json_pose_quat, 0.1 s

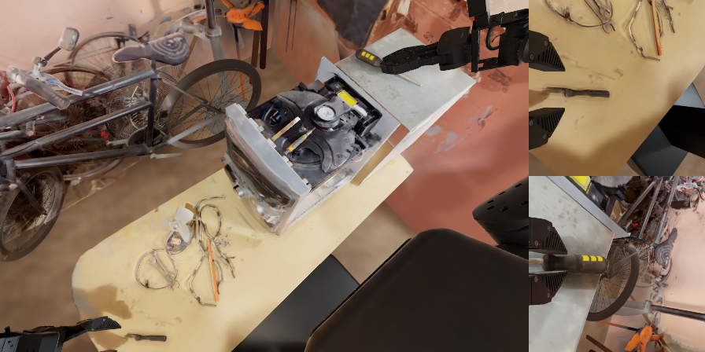R 407 -554 310, 72 34 -61, 38 -92 -6, 21. L 325 406 77, -32 -42 -85, -79 61 0, 45. Camera 172 54 816, 33 -26 -91, -62 -78 0
{"right": {"position": [0.407, -0.554, 0.310], "rotation": [0.113, -0.883, -0.161, -0.427], "gripper": 0.021}, "left": {"position": [0.325, 0.406, 0.077], "rotation": [0.245, 0.425, -0.863, 0.120], "gripper": 0.045}}

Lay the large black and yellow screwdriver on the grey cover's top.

{"right": {"gripper": 0.000}, "left": {"rotation": [0.244, 0.425, -0.863, 0.121], "gripper": 0.044}}
